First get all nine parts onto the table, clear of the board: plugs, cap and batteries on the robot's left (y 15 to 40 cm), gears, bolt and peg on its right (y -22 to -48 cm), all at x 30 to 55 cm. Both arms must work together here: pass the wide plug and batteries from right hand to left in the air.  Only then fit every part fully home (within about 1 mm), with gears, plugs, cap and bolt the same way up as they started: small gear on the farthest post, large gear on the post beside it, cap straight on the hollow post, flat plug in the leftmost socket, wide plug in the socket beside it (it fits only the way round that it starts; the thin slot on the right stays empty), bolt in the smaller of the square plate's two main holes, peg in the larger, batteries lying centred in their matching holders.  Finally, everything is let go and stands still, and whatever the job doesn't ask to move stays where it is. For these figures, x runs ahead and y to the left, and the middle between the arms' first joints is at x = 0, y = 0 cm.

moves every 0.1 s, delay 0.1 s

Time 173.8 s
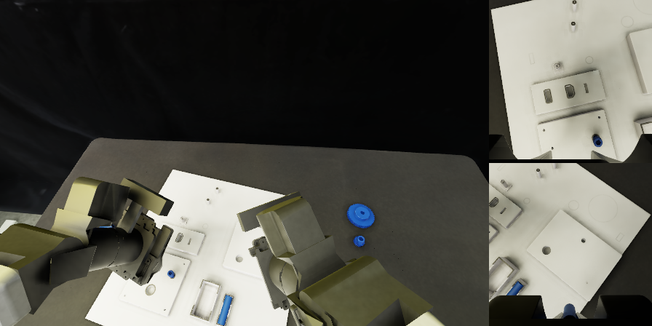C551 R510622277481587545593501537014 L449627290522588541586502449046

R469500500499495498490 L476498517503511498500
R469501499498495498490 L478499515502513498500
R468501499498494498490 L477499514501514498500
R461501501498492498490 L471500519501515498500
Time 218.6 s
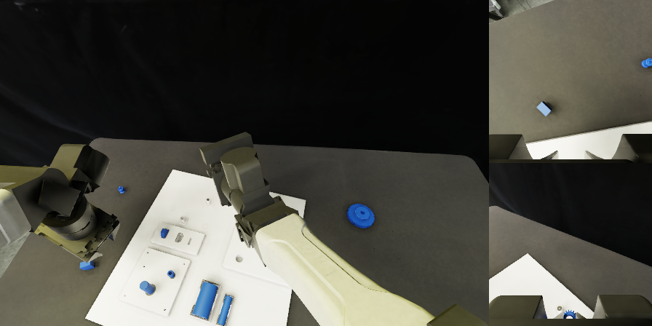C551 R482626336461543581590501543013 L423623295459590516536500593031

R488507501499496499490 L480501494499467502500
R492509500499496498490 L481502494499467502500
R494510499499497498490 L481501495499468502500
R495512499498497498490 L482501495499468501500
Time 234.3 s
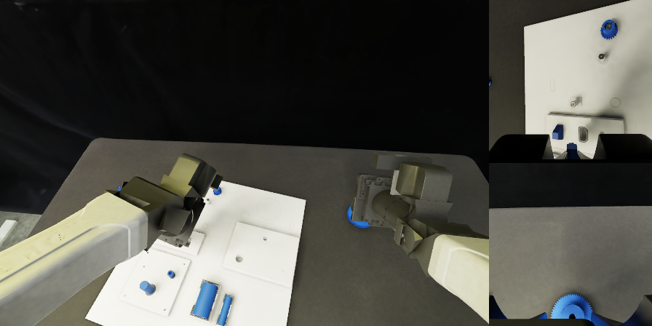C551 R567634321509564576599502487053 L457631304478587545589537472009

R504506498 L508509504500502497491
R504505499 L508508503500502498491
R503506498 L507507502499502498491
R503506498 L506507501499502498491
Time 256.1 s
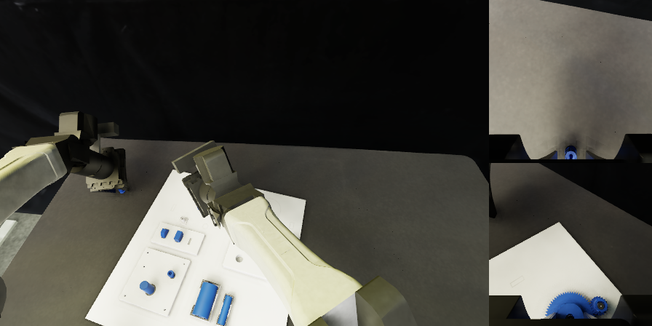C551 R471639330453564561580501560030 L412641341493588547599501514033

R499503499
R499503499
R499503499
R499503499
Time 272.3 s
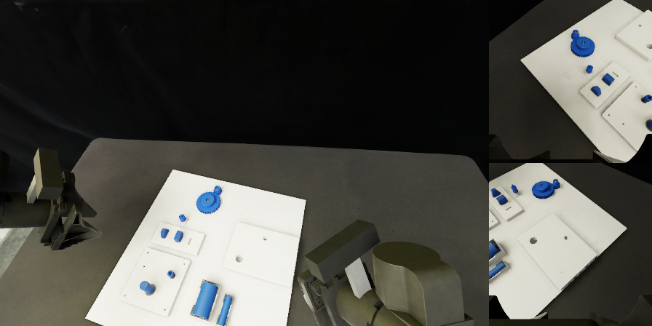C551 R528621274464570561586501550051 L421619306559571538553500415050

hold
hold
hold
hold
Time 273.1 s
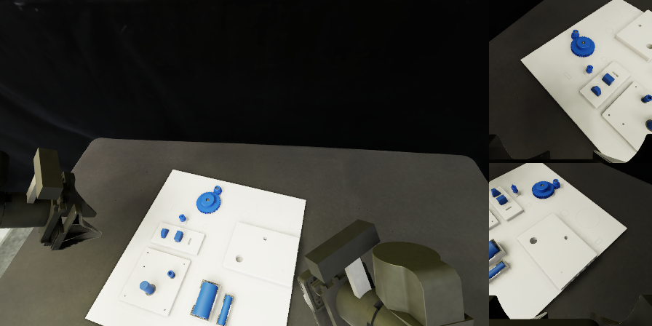C551 R528621274464570561586501550051 L421619306559571538553500415050

done
